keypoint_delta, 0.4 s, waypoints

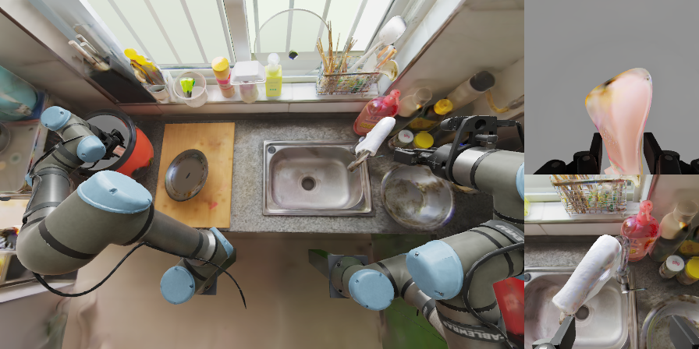R 371 567 201, -1 87 50, 100 1 0, 87. L -663 905 339, 0 100 0, -51 0 -86, 42. Camera 998, -4 97 24, 100 4 0

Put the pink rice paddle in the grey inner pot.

R500500500496500500505500500 L500500499491499486510499517
